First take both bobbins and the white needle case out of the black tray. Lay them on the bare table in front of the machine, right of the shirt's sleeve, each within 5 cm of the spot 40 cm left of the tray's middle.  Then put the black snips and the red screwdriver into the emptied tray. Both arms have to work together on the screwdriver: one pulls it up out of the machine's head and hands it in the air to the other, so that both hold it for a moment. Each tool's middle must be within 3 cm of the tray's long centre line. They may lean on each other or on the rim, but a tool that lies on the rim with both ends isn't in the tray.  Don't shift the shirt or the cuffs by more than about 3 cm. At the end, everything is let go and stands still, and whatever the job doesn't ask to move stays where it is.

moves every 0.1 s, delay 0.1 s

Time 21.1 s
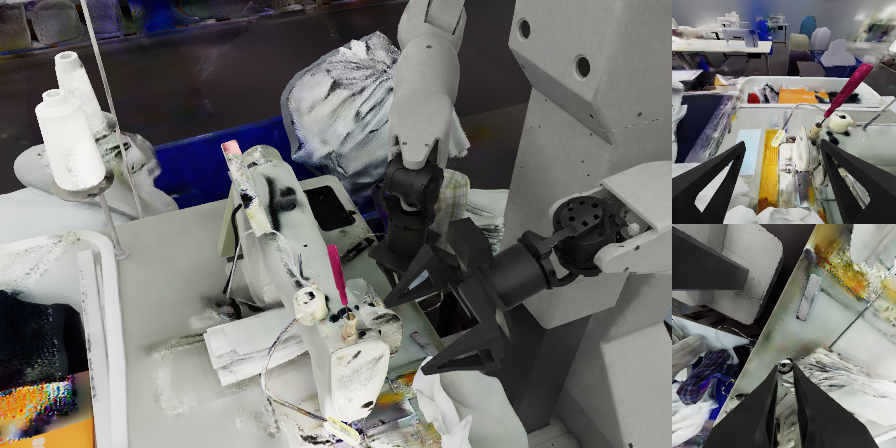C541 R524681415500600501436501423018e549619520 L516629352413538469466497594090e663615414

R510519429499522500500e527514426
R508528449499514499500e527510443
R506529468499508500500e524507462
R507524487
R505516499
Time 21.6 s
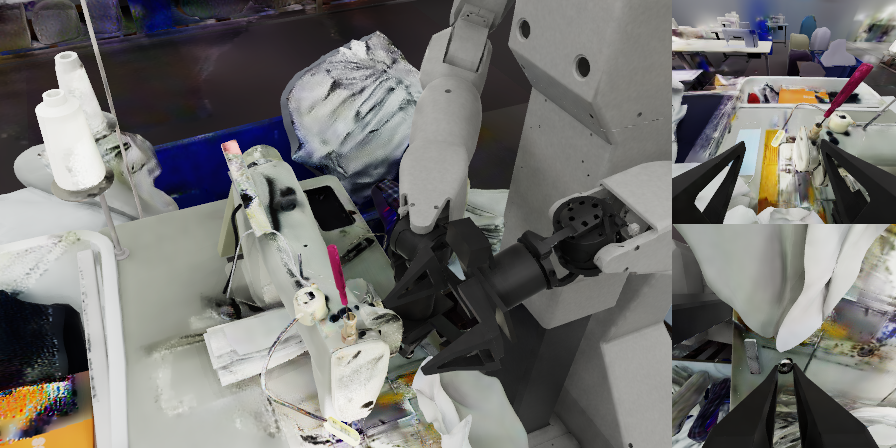C541 R526689393499600499420499440018e557624497 L516629352413538469466497594090e663615414

R500512500
R498507499
R499504498e511502494
R499501496e510502494
R503500496
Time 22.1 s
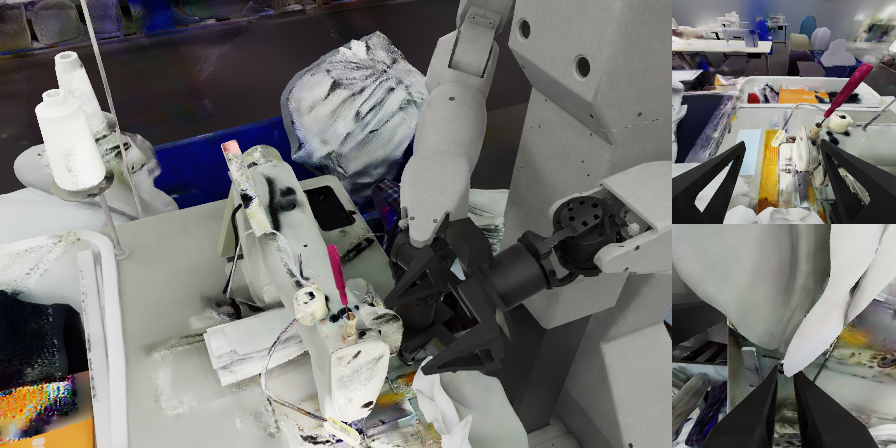C541 R524694394498600500419498441018e561624496 L516629352413538469466497594090e663615414

R505500497
R502499498
R500499498
R500499498
R500499498
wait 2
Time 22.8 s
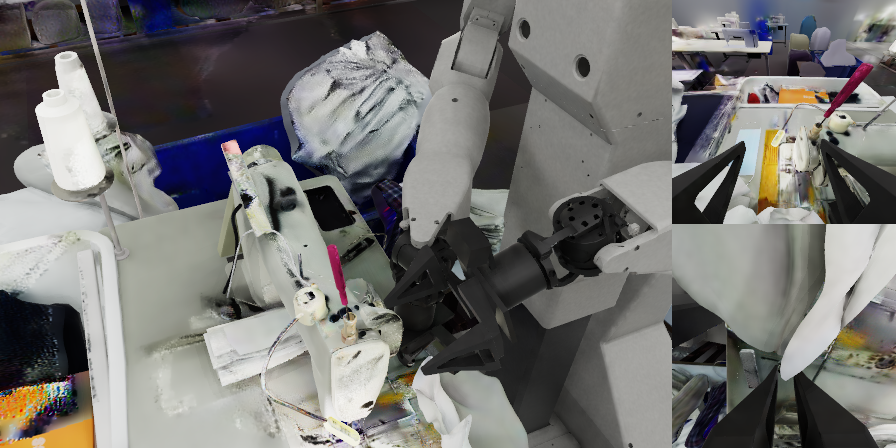C541 R526694394499600500420499441018e562624495 L516629352413538469466497594090e663615414

hold
hold
R500500500500500500514
R500500500500500500512
R500500500500500500508
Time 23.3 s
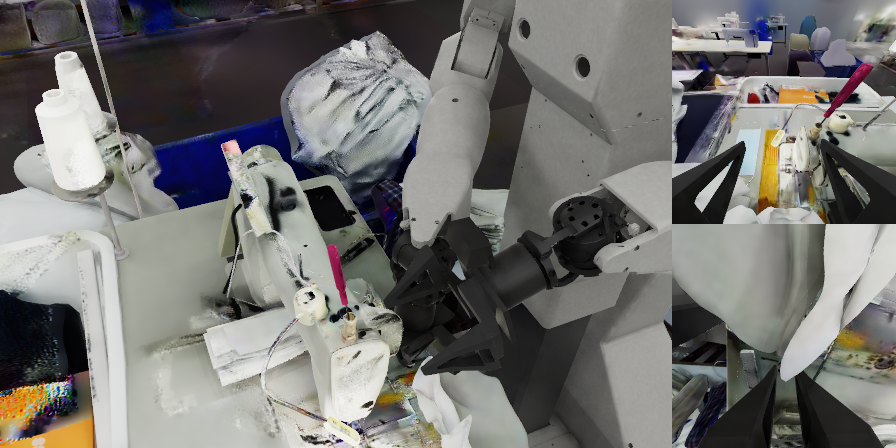C541 R526694394499600500420499441029e562624495 L516629352413538469466497594090e663615414

hold
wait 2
R500488500
R500476500
R498462511
R495456524
